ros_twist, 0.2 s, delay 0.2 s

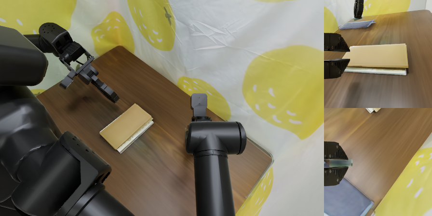R 413 -287 82, 32 29 -90, 67 -74 0, 14. L 310 67 93, 18 -77 -61, 1 62 -78, 15. Camera 57 -451 838, 40 38 -84, 68 -73 -1

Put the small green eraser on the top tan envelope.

right_twist: {linear: {x: -0.131, y: 0.249, z: 0.001}, angular: {x: -0.01, y: -0.01, z: 0.35}}
right_gripper: {position: 0.008}
left_twist: {linear: {x: 0.002, y: 0.000, z: 0.000}, angular: {x: 0.00, y: 0.00, z: 0.00}}
left_gripper: {position: 0.016}
